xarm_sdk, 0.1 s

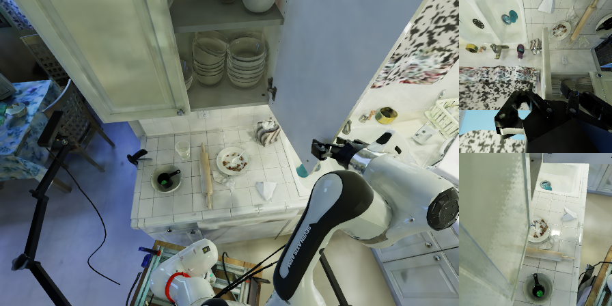R 382 -386 651, 78 26 -57, -32 95 0, 68. Camera -55 -175 1165, 55 11 -83, 20 -98 0
arm.set_servo_cartesian([381.7, -386.0, 650.7, 179.6, 55.2, -161.7])
arm.set_gripper_position(697)

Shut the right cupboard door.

arm.set_servo_cartesian([379.9, -386.0, 652.4, 179.8, 55.1, -161.8])
arm.set_gripper_position(700)
